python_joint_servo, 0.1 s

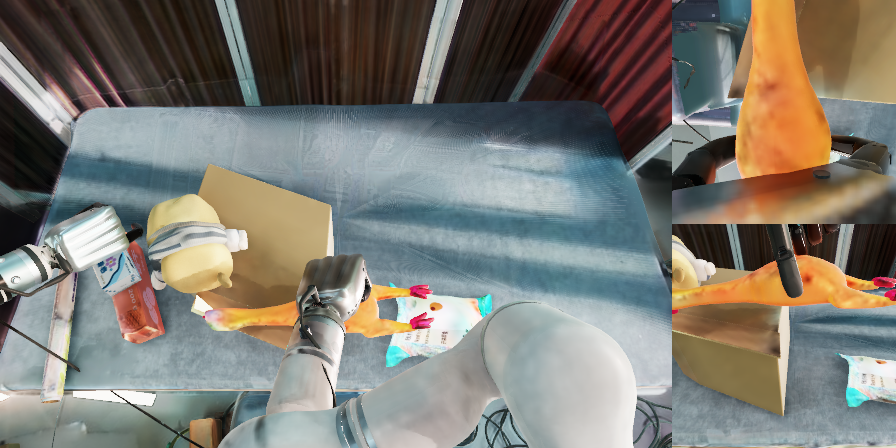R joints 115 -82 45 -102 63 106 -73, 352 -14 271, -9 -3 -100, 100 -3 -9, 64, tips 1 86 127, -8 139 145, -16 79 91, -33 80 78, -49 79 65. L joints -48 -57 5 -58 123 55 3, 513 395 209, 40 35 -85, 56 -83 -8, 90, tips -9 74 141, -2 150 151, 11 78 90, 26 80 78, 42 87 67. Camera 180 -25 856, 47 1 -88, -3 -100 -2
right.servo_j([1.998, -1.426, 0.789, -1.788, 1.105, 1.841, -1.273])
right.gripper.move(0.064)
right.move_thumb(0.001, 0.086, 0.127)
right.move_index(-0.008, 0.139, 0.145)
right.move_middle(-0.016, 0.079, 0.091)
right.move_ring(-0.033, 0.080, 0.078)
right.move_little(-0.049, 0.079, 0.065)
left.servo_j([-0.836, -1.000, 0.087, -1.008, 2.151, 0.956, 0.046])
left.gripper.move(0.090)
left.move_thumb(-0.009, 0.074, 0.141)
left.move_index(-0.002, 0.150, 0.151)
left.move_middle(0.011, 0.078, 0.090)
left.move_ring(0.026, 0.080, 0.078)
left.move_little(0.042, 0.087, 0.067)

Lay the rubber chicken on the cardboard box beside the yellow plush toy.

right.servo_j([2.092, -1.491, 0.801, -1.663, 1.100, 1.836, -1.307])
right.gripper.move(0.020)
left.gripper.move(0.088)
